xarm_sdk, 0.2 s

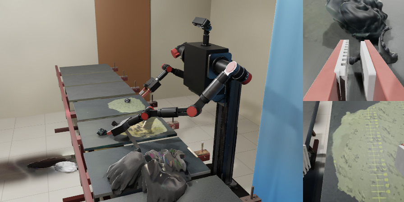R 310 -398 114, 77 1 -63, -1 -100 -3, 70. L 663 8 27, 63 -56 -54, -66 -75 1, 9. Camera 986 1676 856, -32 -88 -34, -94 34 0
right.set_servo_cartesian([309.6, -398.2, 113.7, -176.9, -50.6, -2.9])
right.set_gripper_position(850)
left.set_servo_cartesian([663.2, 8.3, 27.2, 178.9, -57.6, -40.5])
left.set_gripper_position(113)

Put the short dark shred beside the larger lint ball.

right.set_servo_cartesian([309.6, -396.0, 114.7, -176.8, -50.5, -2.9])
left.set_servo_cartesian([669.6, 3.8, 19.7, 179.4, -57.9, -41.3])
left.set_gripper_position(0)
